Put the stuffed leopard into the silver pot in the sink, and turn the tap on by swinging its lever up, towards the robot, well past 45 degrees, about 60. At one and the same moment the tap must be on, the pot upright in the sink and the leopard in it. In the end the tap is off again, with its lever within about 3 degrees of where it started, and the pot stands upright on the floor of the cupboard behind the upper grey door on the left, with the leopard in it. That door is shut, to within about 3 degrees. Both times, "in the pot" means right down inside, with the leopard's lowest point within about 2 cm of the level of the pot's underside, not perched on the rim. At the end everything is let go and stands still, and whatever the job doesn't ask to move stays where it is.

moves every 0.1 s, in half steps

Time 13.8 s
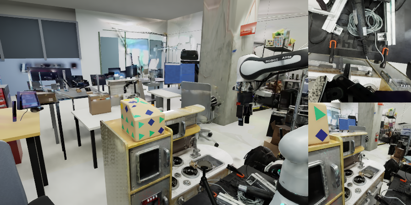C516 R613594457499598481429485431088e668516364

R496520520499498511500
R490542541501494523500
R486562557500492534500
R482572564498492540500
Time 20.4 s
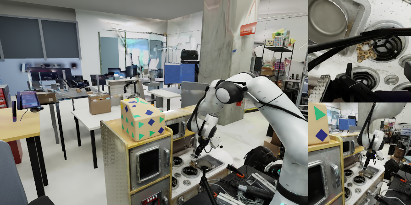C516 R580687539481597517444503417082e595542451

R474590539500502500494
R477590542500504500495
R481586541
R482576537
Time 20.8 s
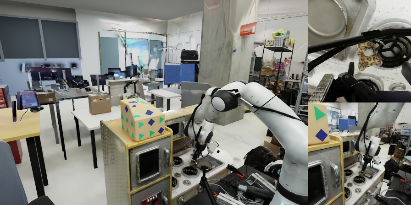C516 R577699542481597516444503417077e592553455

R483564532
R484552528
R486534523
R489528520
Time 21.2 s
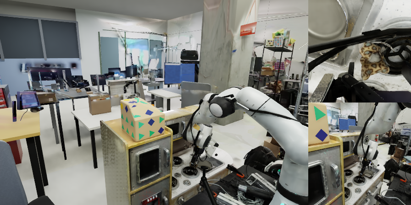C516 R575707545482597516445503417077e591560458

R490524516
R491522513
R493522512
R493522512
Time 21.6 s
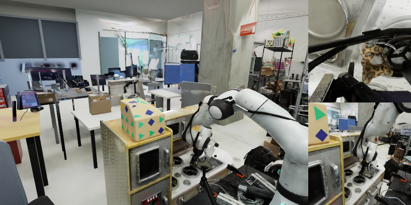C516 R574710546481597516445503417077e591563459

R493522512
R493520511
R495514510
R496510507
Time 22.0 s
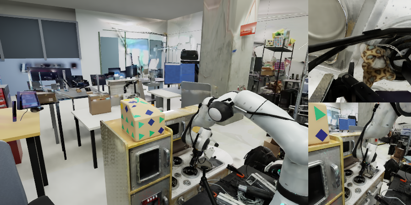C516 R574712546482597516444503417077e591566460

R496504507
R496502507
R497500505
R497500505
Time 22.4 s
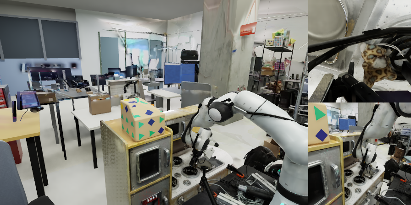C516 R574712547481597517444504417077e591566460

R499502504
R499502502
hold
hold
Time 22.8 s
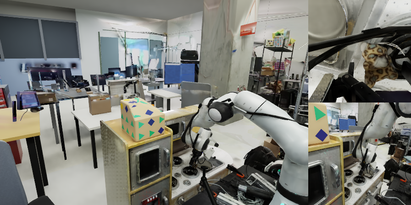C516 R573713547481597517443503418077e591567461

hold
hold
hold
R502498499499500498460
R502498499499500498460
